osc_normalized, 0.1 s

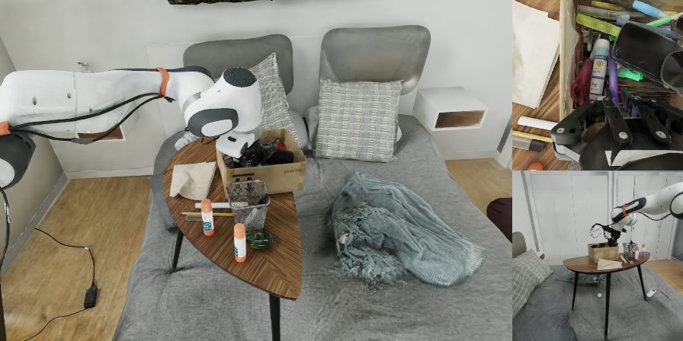R 832 13 63, 18 28 -94, 97 -21 13, 22. Camera 462 -728 652, 38 72 -58, 88 -47 0

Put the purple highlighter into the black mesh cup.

[0.000, 0.000, 0.000, 0.000, 0.000, 0.000, 0.50]
